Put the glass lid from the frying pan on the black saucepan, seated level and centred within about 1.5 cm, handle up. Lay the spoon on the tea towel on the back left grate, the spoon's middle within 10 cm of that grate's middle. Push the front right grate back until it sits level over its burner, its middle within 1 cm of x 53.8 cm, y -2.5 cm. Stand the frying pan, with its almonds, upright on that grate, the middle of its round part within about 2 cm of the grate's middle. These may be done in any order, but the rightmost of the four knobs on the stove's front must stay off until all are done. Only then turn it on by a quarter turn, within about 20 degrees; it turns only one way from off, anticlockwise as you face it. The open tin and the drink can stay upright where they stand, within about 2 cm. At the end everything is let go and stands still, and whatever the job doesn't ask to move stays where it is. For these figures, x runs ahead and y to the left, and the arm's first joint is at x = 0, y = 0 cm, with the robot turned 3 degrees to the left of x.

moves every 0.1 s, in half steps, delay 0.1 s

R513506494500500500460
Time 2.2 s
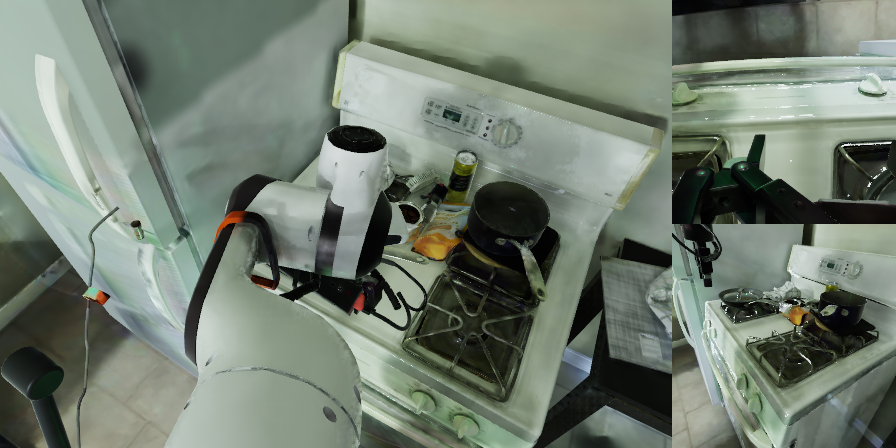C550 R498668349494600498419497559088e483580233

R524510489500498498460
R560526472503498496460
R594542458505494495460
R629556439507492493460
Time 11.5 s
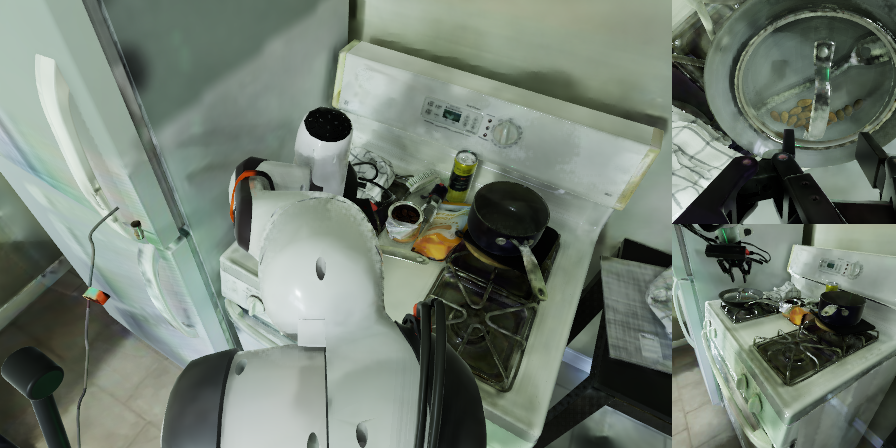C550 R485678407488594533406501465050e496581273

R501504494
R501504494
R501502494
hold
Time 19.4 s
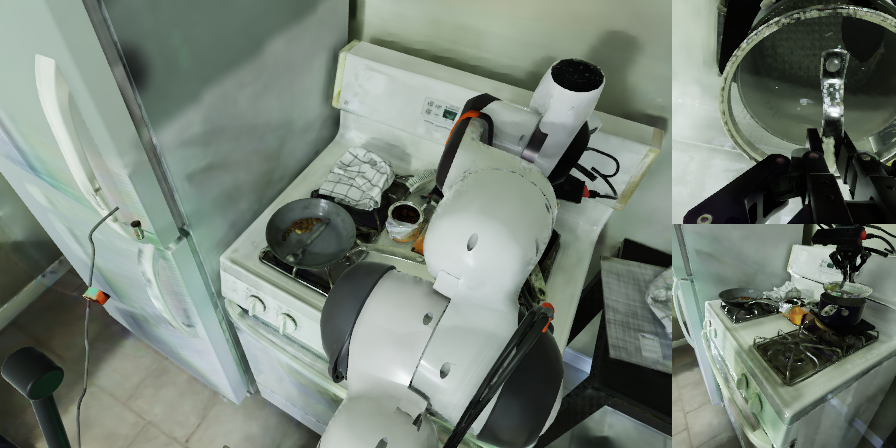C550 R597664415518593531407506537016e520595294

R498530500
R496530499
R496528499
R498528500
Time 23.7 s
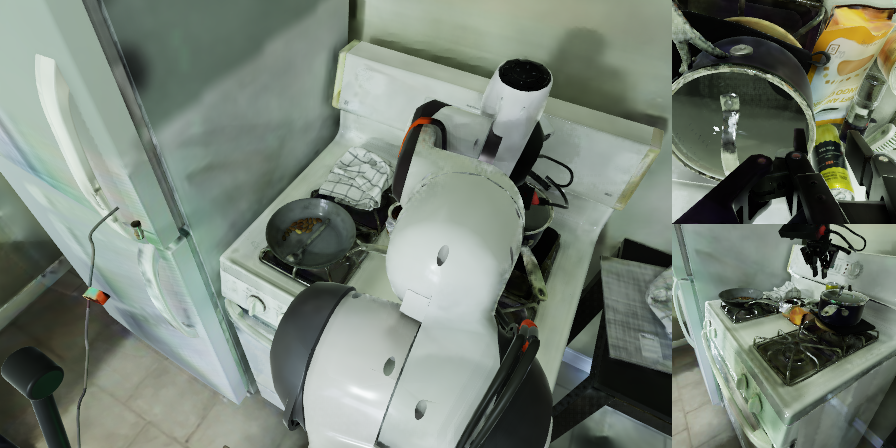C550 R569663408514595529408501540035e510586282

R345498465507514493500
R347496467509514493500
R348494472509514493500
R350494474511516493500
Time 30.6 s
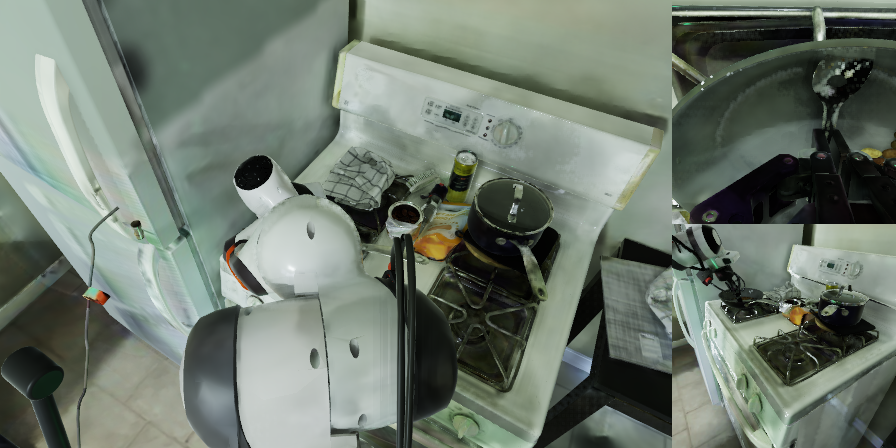C550 R483702407521593532417500555008e495586286

R501474494
R501436496
R501400496
R507378507500494500492
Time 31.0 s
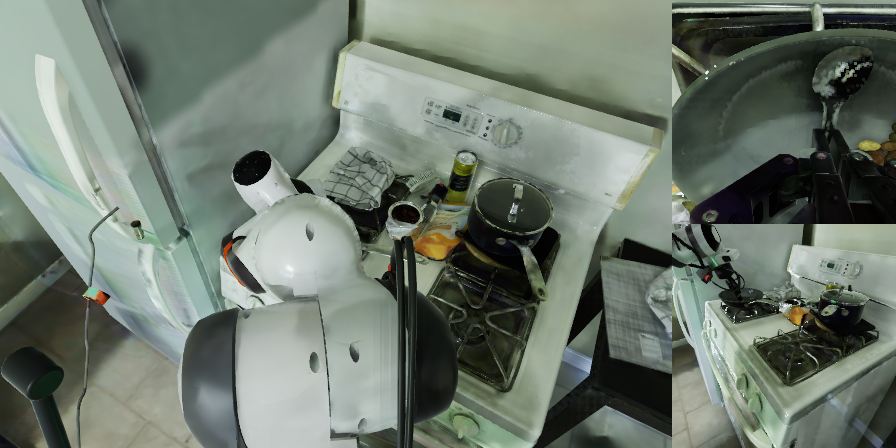C550 R483698407521593531417500556008e495586285

R514370516500488500492
R531398542500476500492
R544430566500466502492
R558468593498456502492
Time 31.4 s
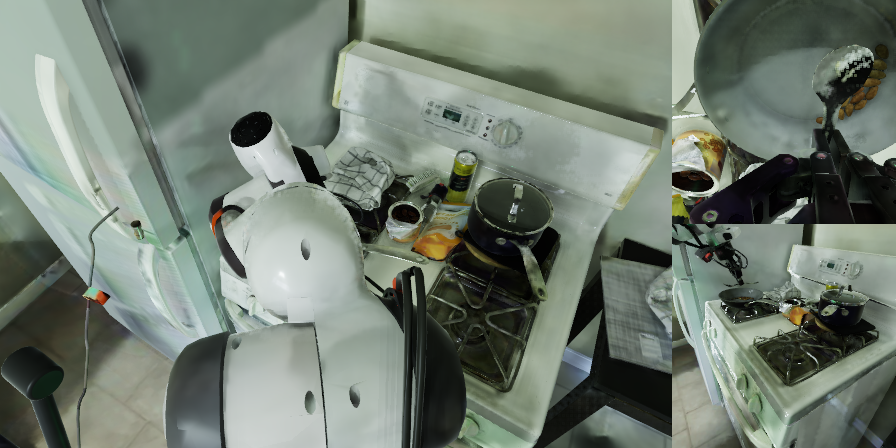C550 R485680411520592533414501551008e495583280

R564492612498450502492
R566508628497448504492
R562512640499446504492
R559512645501444504492
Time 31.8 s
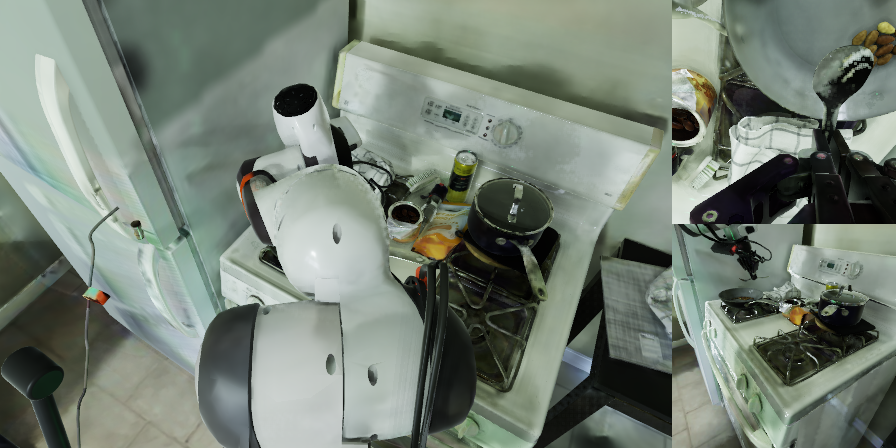C550 R496677424513593535405502530008e499587287

R559508647503444504492
R554512638501448504492
R553514632501450504492
R538532608501462504492
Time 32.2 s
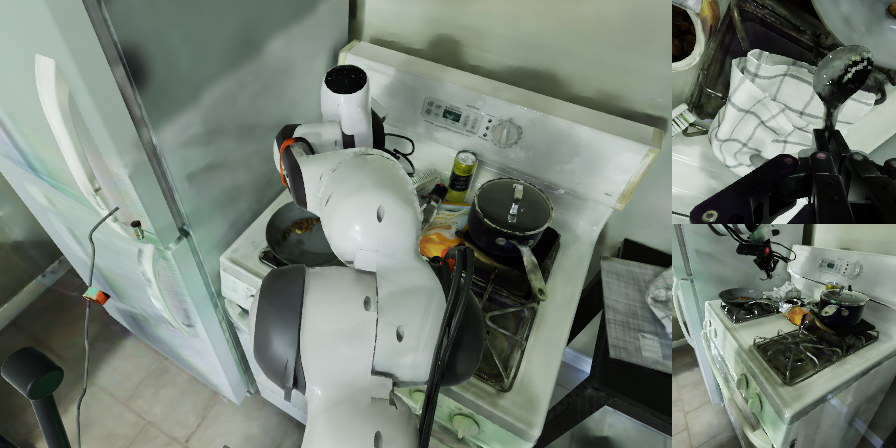C550 R507678442503593537400502505008e505596300

R524550588501470504492
R510566562501480504492
R498572542502486502492
R494560527502492502492
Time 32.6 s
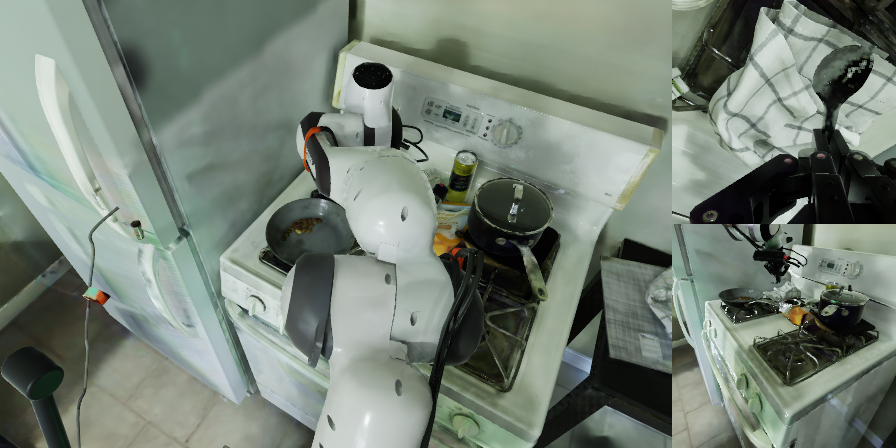C550 R512685452498593536400501492008e510607310

R493548521504494501492
R496534518506494501492
R496528518506496499492
R496518516506496499492
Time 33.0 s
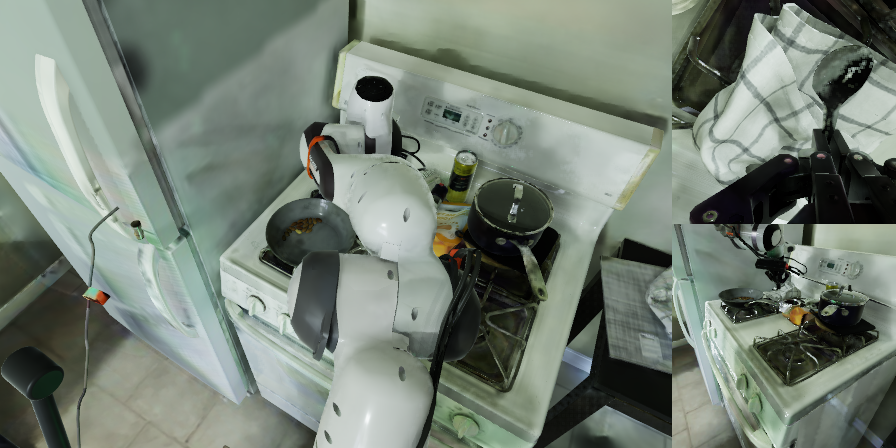C550 R512693453496594535400499491008e511611313

R496514512506496499492
R496512512506496499492
R496512512506496499492
R497512510504496499492
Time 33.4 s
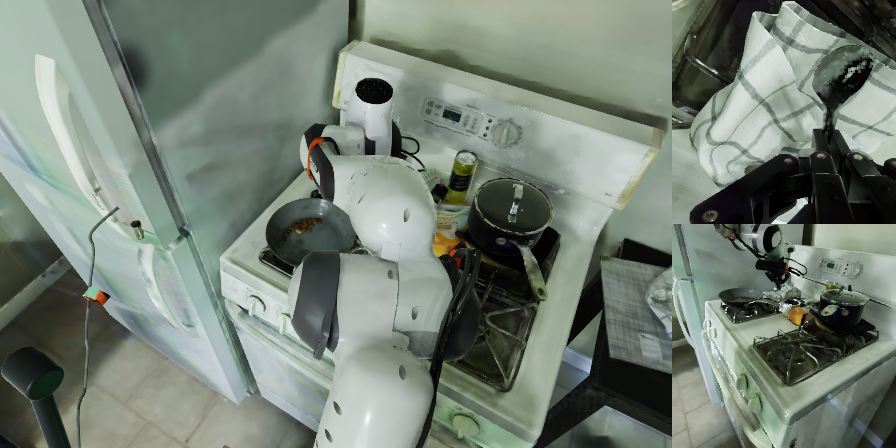C550 R512693454496594535400499491008e511611313

R497512510504496499492
R497510508
R497508504
R500506500
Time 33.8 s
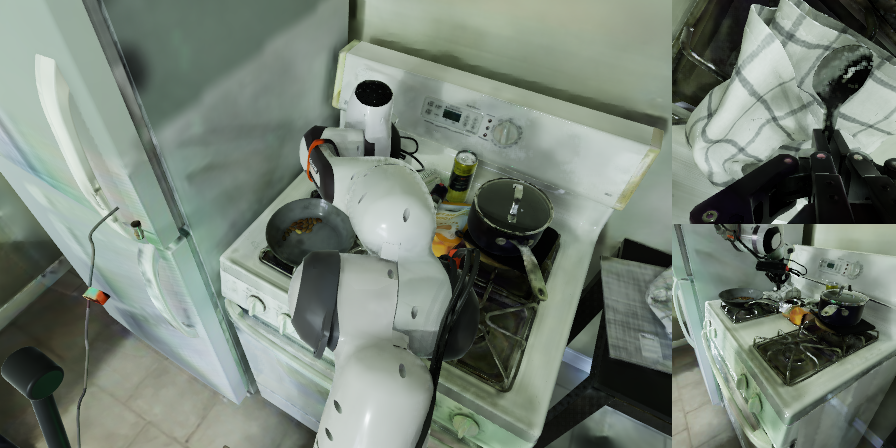C550 R511694455496593537401500490008e511612314

R500504498
hold
hold
hold
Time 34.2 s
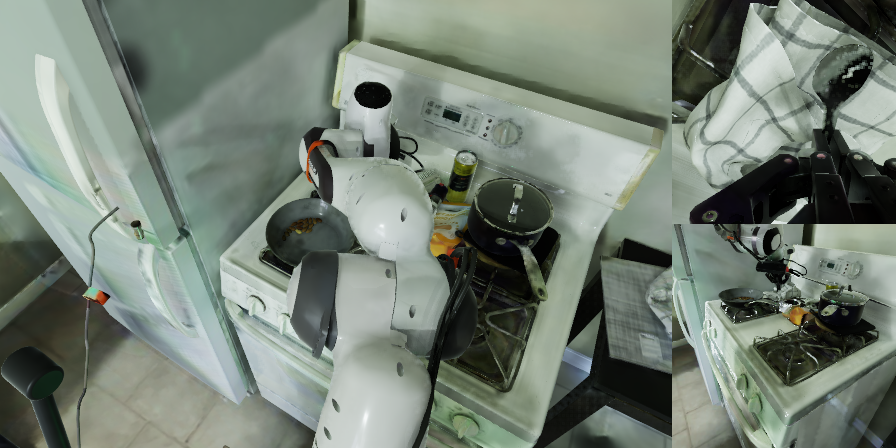C550 R511694455496593537401500489008e511612314

hold
hold
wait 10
R502498498500500500518
R502498498500500500518
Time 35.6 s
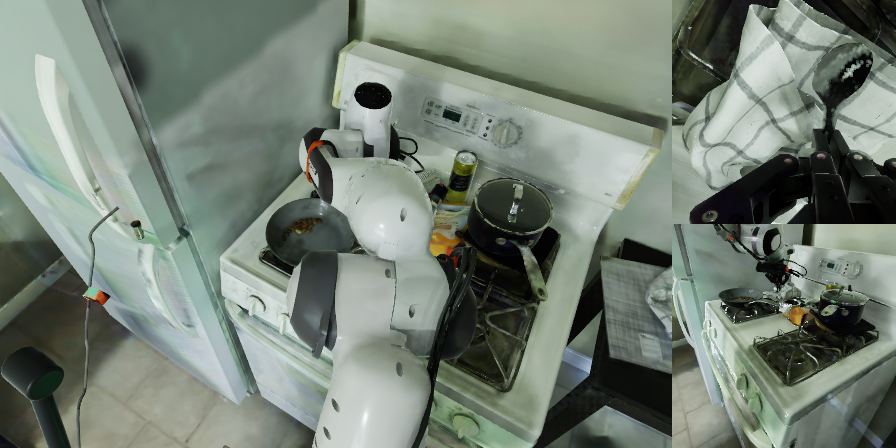C550 R511695455496593537401500489008e511612314

R501484492500500500517
R501468490500500500509
R500430474502502502512
R500402456499506504512
